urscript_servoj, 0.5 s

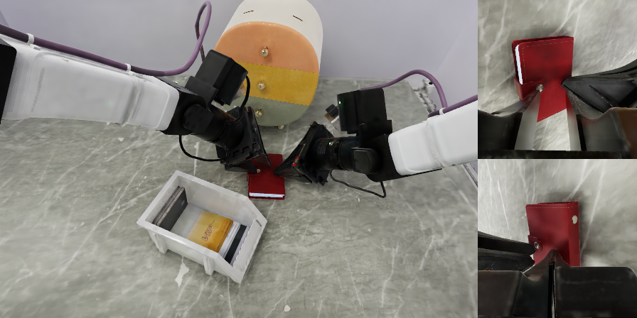R joints 15 105 47 15 -23 44, 376 -113 35, 55 55 -63, -10 -71 -70, 0. L joints -38 123 84 -11 12 -48, 376 -69 50, 38 -56 -74, -3 -81 59, 29. Camera -14 -20 501, 66 -1 -75, 1 -100 3
servoj([0.2632, 1.8405, 0.8143, 0.2694, -0.4020, 0.7741]) # right
rq_move(255) # right
servoj([-0.6706, 2.1400, 1.4656, -0.1835, 0.2061, -0.8324]) # left
rq_move(175) # left

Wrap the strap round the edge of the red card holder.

servoj([0.2625, 1.8482, 0.8079, 0.2909, -0.3640, 0.7840]) # right
servoj([-0.6691, 2.1277, 1.4624, -0.1812, 0.1963, -0.8354]) # left
rq_move(177) # left
